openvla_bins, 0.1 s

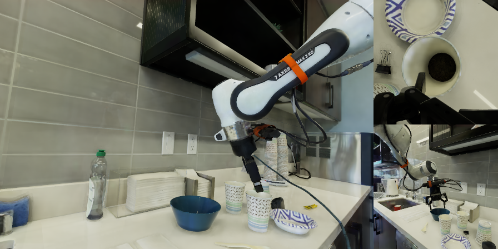R 228 196 587, 35 94 5, -18 11 -98, 83. Camera 287, 7 -99 8

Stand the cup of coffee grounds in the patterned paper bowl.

125 132 131 122 120 118 255
